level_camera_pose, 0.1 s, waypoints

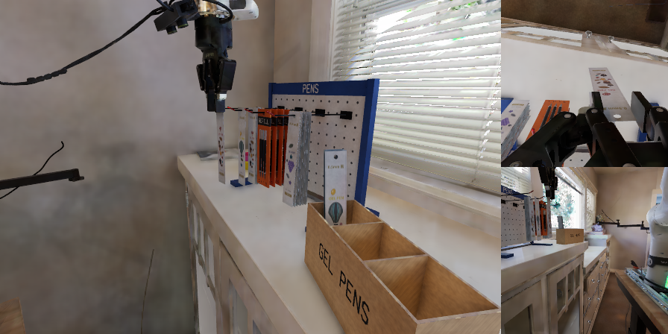R -74 33 595, -1 100 -2, -54 1 84, 33. Camera 272, 0 27 96, 100 0 0
R481508399499600498446501584033

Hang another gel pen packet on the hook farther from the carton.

R484509400500600499448500586019
